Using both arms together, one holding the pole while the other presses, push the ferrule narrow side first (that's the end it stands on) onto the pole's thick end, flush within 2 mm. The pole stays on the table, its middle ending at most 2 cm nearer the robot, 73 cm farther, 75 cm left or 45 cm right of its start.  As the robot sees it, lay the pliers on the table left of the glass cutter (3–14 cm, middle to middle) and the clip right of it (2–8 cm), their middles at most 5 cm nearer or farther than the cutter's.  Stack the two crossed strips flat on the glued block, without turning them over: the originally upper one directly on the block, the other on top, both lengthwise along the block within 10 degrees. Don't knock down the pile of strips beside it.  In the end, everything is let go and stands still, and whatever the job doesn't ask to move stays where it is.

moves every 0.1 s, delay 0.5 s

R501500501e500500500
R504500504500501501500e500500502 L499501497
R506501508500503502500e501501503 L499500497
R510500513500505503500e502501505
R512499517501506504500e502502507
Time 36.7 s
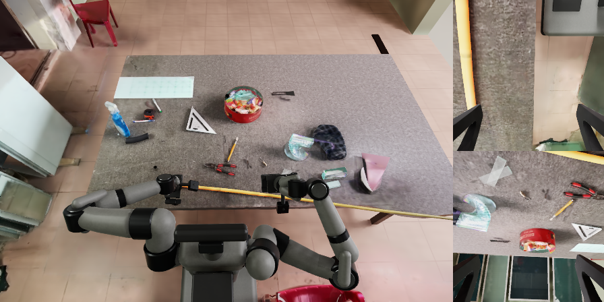C558 R554732361500582557400503495089e597724274 L447780363499600498502498400089e394691311

R515501520501506505500e502502508
R517502522500507506500e502502509
R519503525500509507500e503503511
R520505527500509507500e503503512
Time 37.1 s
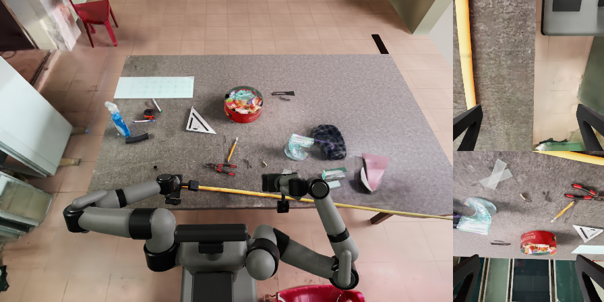C558 R556734363499583555400501498089e598725275 L447780363499600498502498400089e394691311

R521508528500509507500e503503513
R522510528499510506500e503502514
R521513528499510506500e502502514
R521515529499510506500e502502515
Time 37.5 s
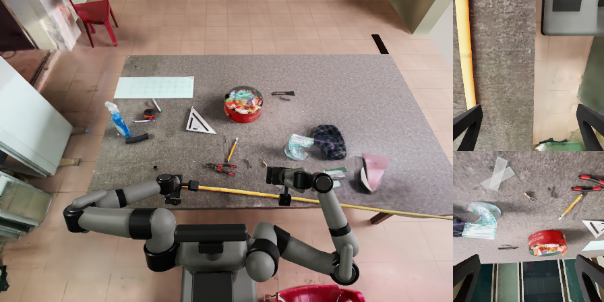C558 R562737371498585553401493507089e599725279 L447780363499600498502498400089e394691311

R520519529498510505500e502502516
R519522528498510504500e502501517
R517523526498509504500e501500516
R515526524497508503500e501499517
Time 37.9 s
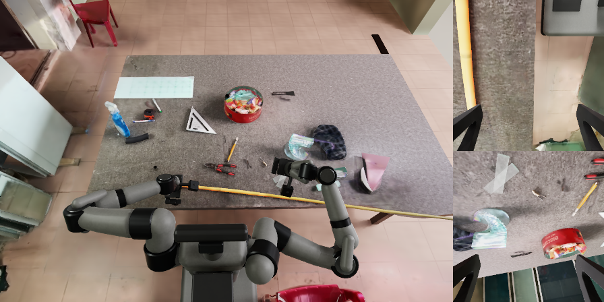C558 R569744382496586550403484521089e600726284 L447780363499600498502498400089e394691311

R513527522497507501500e500499517
R511527520497507500500e500498516
R509528518497506500500e499498516
R507529515497504499500e499497515
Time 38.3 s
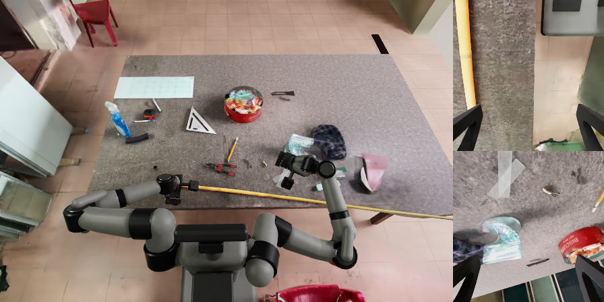C558 R576756392497589545408479534089e600727291 L447780363499600498502498400089e394691311

R506529512497504498500e499497514
R504527510497503497500e498496514
R503526508498502496500e498496513
R502523507498501496500e498496512
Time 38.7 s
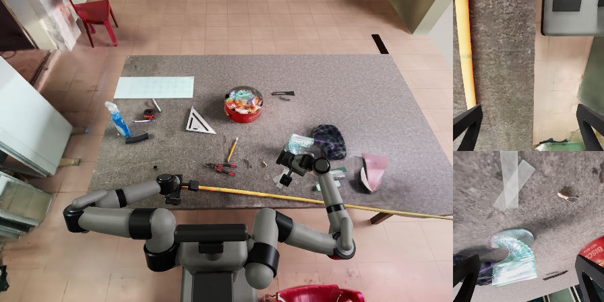C558 R580771398500592538412482544089e600726297 L447780363499600498502498400089e394691311

R502521505498500495500e498496511
R501519504499499495500e498496510
R500516503500499496500e498496508
R501514502499499496500e498496507
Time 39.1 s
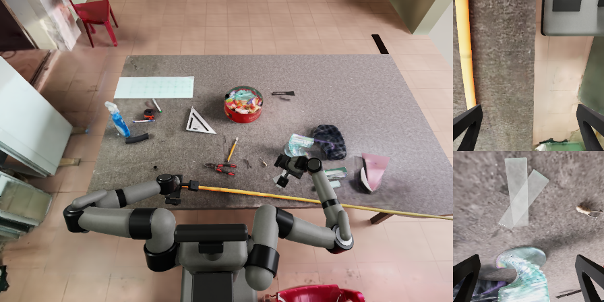C558 R581785400505595531413488548089e600725302 L447780363499600498502498400089e394691311

R501511502499499496500e498496507
R501507503500499497500e499497505
R501503503e499497503
R502501503501499498500e500498502
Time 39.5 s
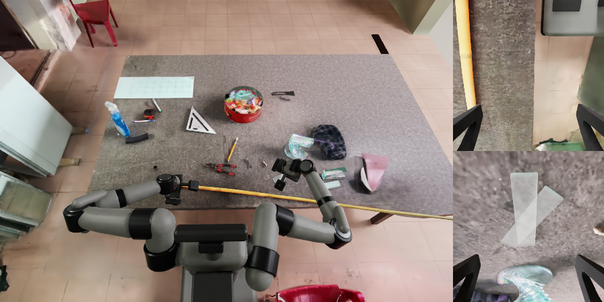C558 R581795399510596527412496548089e599724305 L447780363499600498502498400089e394691311

R502500503e500499501
R502498503
R501498503
R501499502
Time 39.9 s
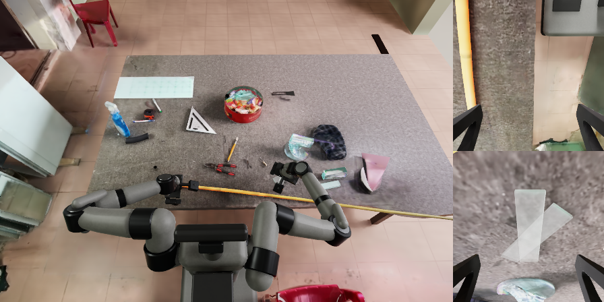C558 R580800399513596526412500547089e598723307 L447780363499600498502498400089e394691311

R501498502
R501499502
hold
hold
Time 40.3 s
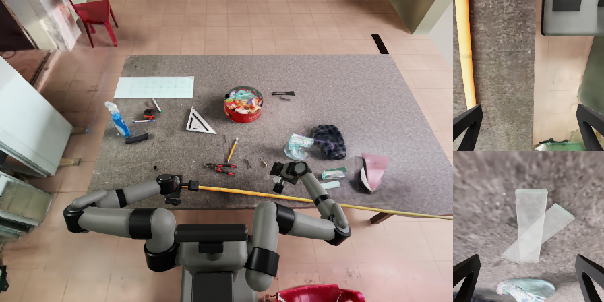C558 R581800399514596526411501546089e598723308 L447780363499600498502498400089e394691311

hold
hold
hold
R500508502500501500461
R499516504500501500461
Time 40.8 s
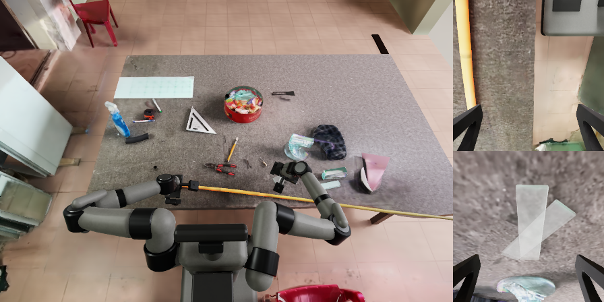C558 R581800399515595526411501546089e598723308 L447780363499600498502498400089e394691311

R498521502500500501473
R496520500500499501493
R499515499
R498512498
R499508498
R499506498
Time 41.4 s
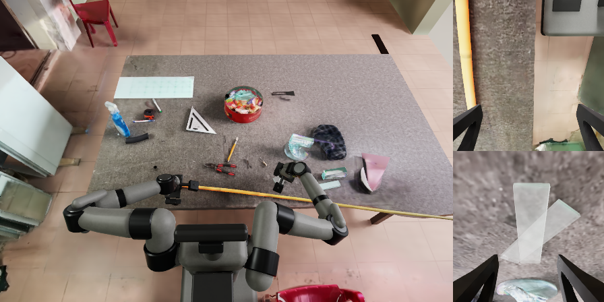C558 R581804401515595527412501547046e597726309 L447780363499600498502498400089e394691311

R499504498
R499503497
R499502497
R500502498
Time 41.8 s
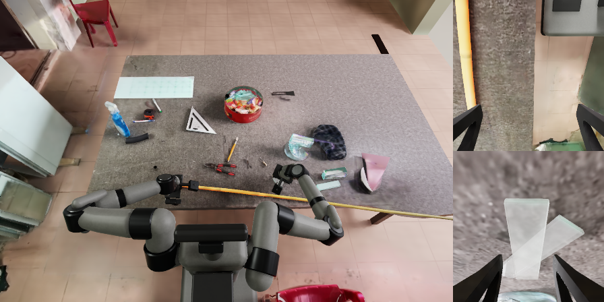C558 R581809401515595528412500547047e595730309 L447780363499600498502498400089e394691311

R500502498
hold
hold
hold
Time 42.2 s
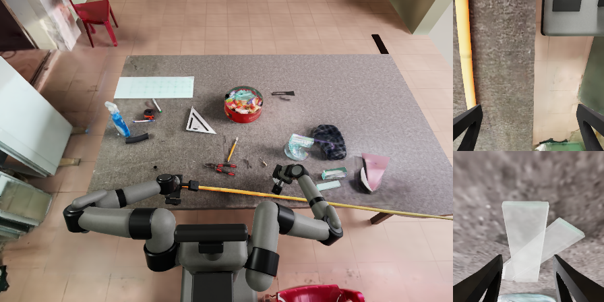C558 R581809401515595527412500547047e595730309 L447780363499600498502498400089e394691311

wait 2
R500502500
R501503499
R501503499500501500460
R501501500500501500460
R501501500500500500467
R500501500500500500474
R501500500500501500474
R501500500500501500474
R501492500
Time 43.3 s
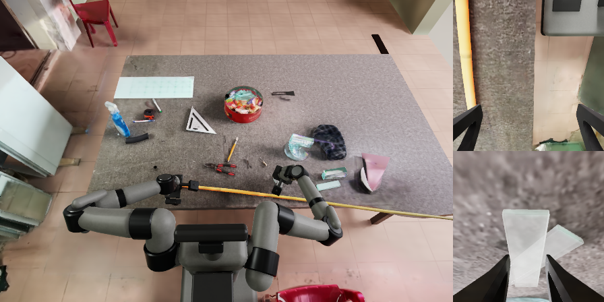C558 R581810401514595527411500546027e595731309 L447780363499600498502498400089e394691311

R501483500
R509469499500503500490
R517458500501506499490
R542465498502515498490
R558479493501522498490
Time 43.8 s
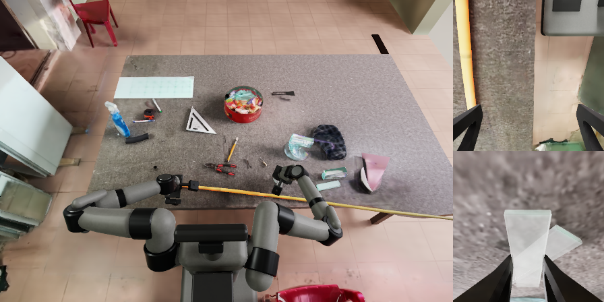C558 R581810401514595527412500547027e595729309 L447780363499600498502498400089e394691311

R565492486499525498490
R565496484499526499490
R564493487500526499490
R565491489500525498490
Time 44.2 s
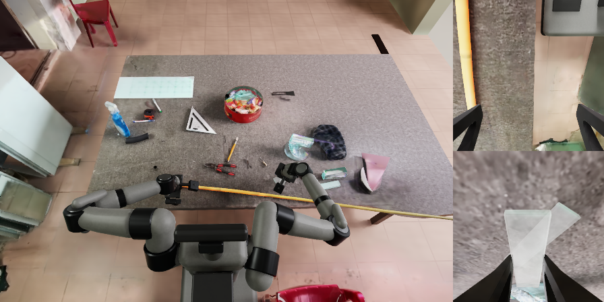C558 R586798400515595526417498555027e599722307 L447780363499600498502498400089e394691311

R560491491500524499490
R556492491500523499490
R544497495501519500490
R534504498502516501490
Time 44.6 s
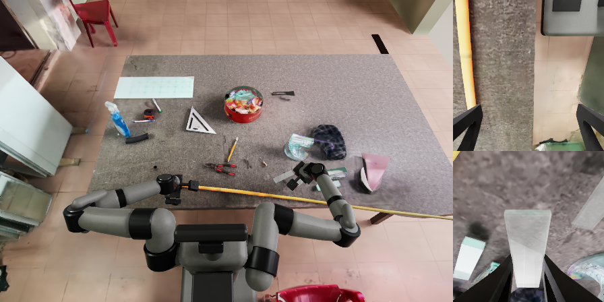C558 R612797394524596517443500582027e601714304 L447780363499600498502498400089e394691311

R517514501502509501490
R505519503501503500490
R498514505
R496507506
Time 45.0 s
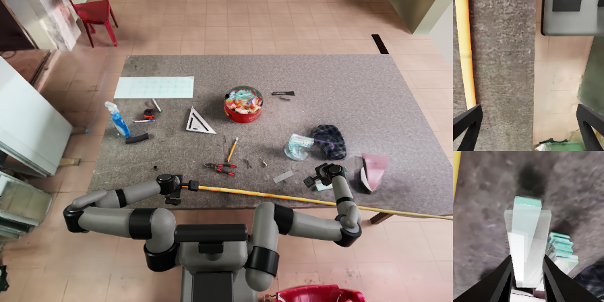C558 R636796389530595507471502596027e601715305 L447780363499600498502498400089e394691311

R500500505
R500497504
R499496505
R499496504
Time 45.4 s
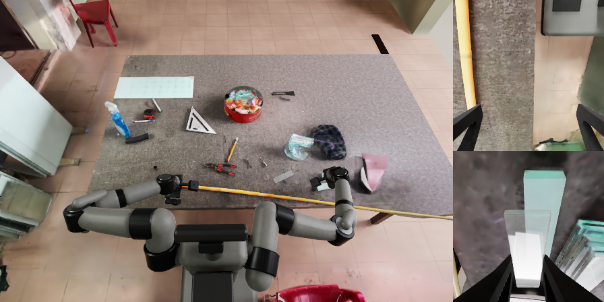C558 R641804388530595504480502598027e599721307 L447780363499600498502498400089e394691311

R499496504
R499496503
R499497503
R500498501
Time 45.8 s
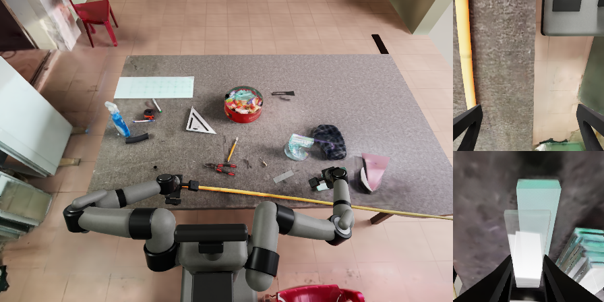C558 R641804389530595505480501598027e598723308 L447780363499600498502498400089e394691311

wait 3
R499505502
R497510505
R495511505
R495512501
R498508499
R499505500
R499503500500500500514
R499502500500500500512
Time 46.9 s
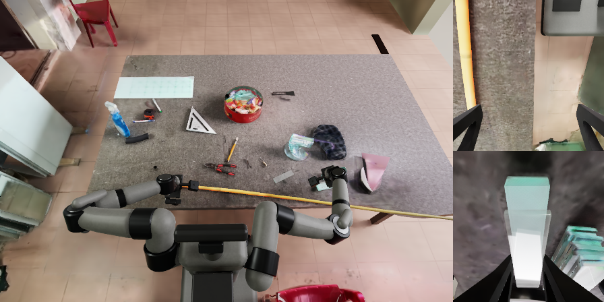C558 R641805391531595506480501598027e598724309 L447780363499600498502498400089e394691311

R499502500500500500510
R499502499
R499502499
R499502499
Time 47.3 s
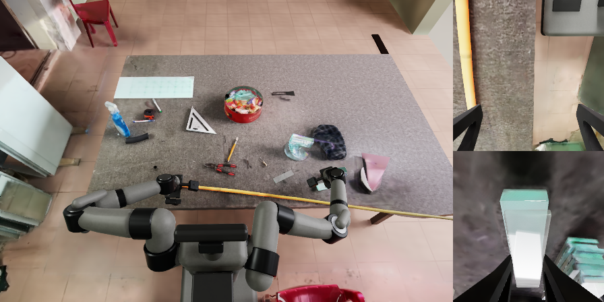C558 R640807390530595506480501598027e597726309 L447780363499600498502498400089e394691311

hold
hold
hold
hold
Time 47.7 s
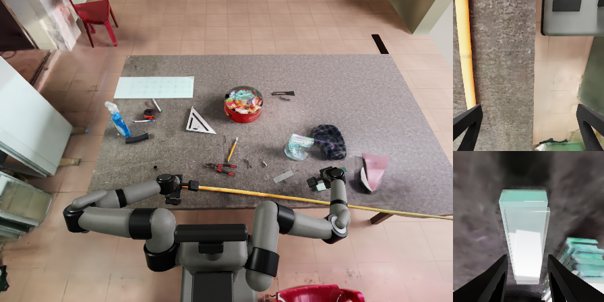C558 R640807390530595506480501598037e597725309 L447780363499600498502498400089e394691311

hold
R500491499
R501481500
R493466503500499500500
R486456505500498499500
R463468511500495499500
R448486514500493498500
R433501514499491501500
R431506511498491501500
R435501516500492500506
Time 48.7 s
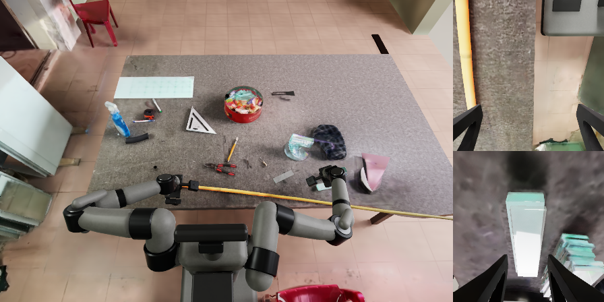C558 R635798391528596506478500597037e599720307 L447780363499600498502498400089e394691311

R435496519501492500506
R443496518501493501505
R449499516501494501500
R466507512501496500500
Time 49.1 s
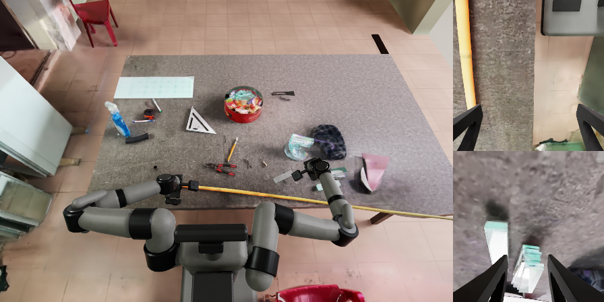C558 R612795396529595509467501594037e600718306 L447780363499600498502498400089e394691311

R476514508
R489513504
R497510502e497500505
R502503502e500495504
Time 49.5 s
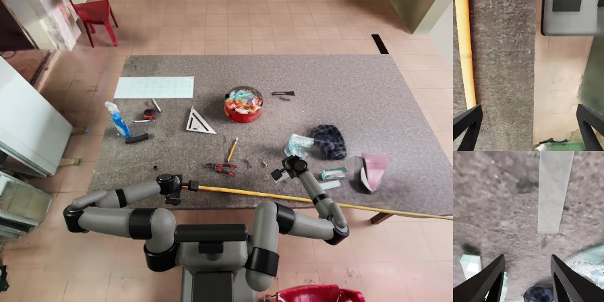C558 R588796402528595512458501591043e596726309 L447780363499600498502498400089e394691311

R502498502
R503495503
R503496503
R502496503
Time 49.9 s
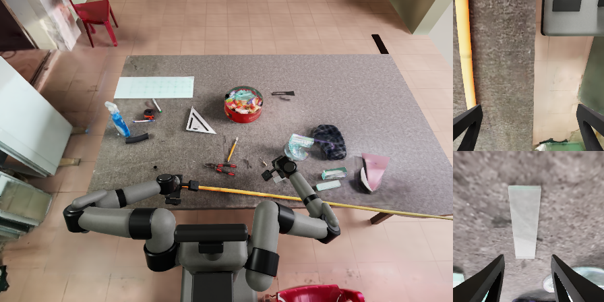C558 R581802404527595513455501589043e593731311 L447780363499600498502498400089e394691311

R502496502
R502498502
R502499501
R502499501
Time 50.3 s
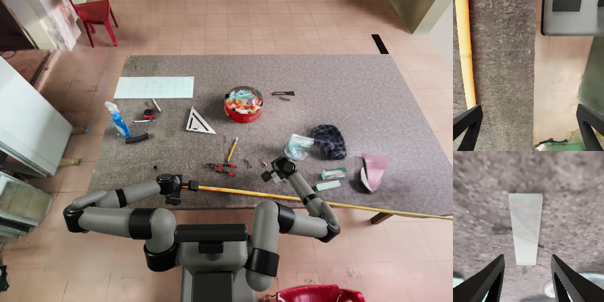C558 R580803403527596512455501589043e593731312 L447780363499600498502498400089e394691311

hold
hold
hold
hold
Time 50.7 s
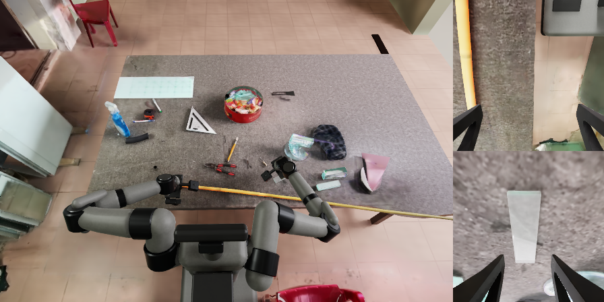C558 R581802404527595513455501589043e593730312 L447780363499600498502498400089e394691311

R505507500
R510513501
R508519500
R500520501
R494518499
R494514497
R495511497
